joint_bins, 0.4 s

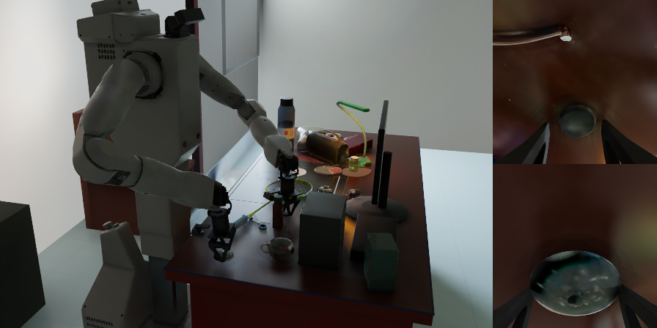R joints -46 -68 90 114 64 31 51, 383 -272 33, 11 1 -99, -11 99 0, 73. L joints 37 43 -69 -95 -37 10 75, 483 155 16, 0 0 -100, -78 63 -1, 44. Camera 963 -1655 905, -32 88 -34, 94 34 0

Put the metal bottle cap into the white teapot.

128 128 128 128 128 128 128 196 127 128 128 128 127 128 127 63
